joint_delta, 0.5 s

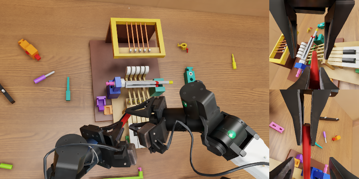R joints 40 79 66 -31 -33 -73, 233 64 254, 12 81 -58, 75 31 58, 49. L joints -12 37 37 -30 36 57, 211 101 253, 56 -72 -41, -78 -29 -56, 12. Camera 140 206 860, 27 -23 -93, -6 -97 23

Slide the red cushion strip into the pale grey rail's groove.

R507510483521520518501 L500500500500500500488
